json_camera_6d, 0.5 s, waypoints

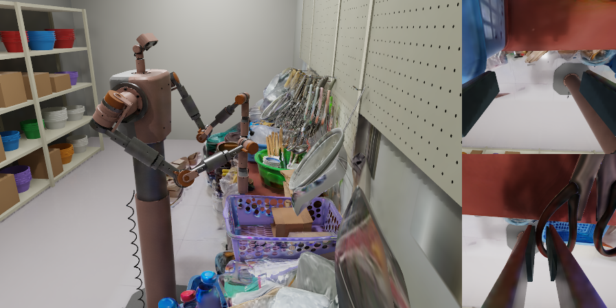R 53 225 1626, -1 94 33, 2 33 -94, 10. L 85 -60 2082, 1 93 37, -9 37 -93, 78. Camera 819, 0 -94 -34
{"right": {"position": [0.053, 0.225, 1.626], "rotation": [1.000, 0.003, 0.019, 0.017, 0.333, -0.943], "gripper": 0.010}, "left": {"position": [0.085, -0.060, 2.082], "rotation": [0.996, 0.026, -0.088, -0.092, 0.366, -0.926], "gripper": 0.078}}

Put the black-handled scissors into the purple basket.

{"right": {"position": [0.040, 0.105, 1.591], "rotation": [1.000, -0.013, 0.012, 0.016, 0.339, -0.941], "gripper": 0.000}, "left": {"position": [0.083, -0.058, 2.081], "rotation": [0.996, 0.026, -0.089, -0.092, 0.365, -0.926], "gripper": 0.078}}
